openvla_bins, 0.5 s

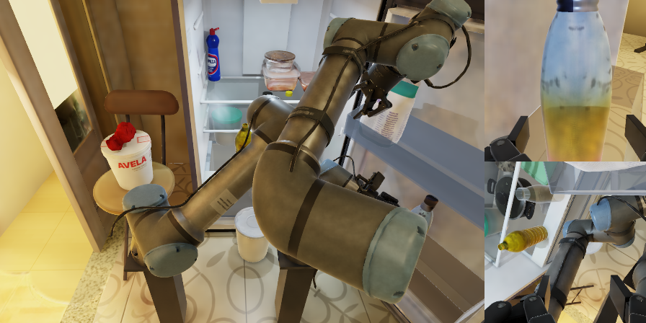R 309 -152 806, -30 46 84, 39 86 -33, 57. L 525 203 931, 74 58 -33, -62 43 -65, 88. Camera 878, 2 -80 -60

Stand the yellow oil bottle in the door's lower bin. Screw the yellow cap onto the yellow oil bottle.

119 116 145 133 108 101 164 115 118 135 129 126 127 255
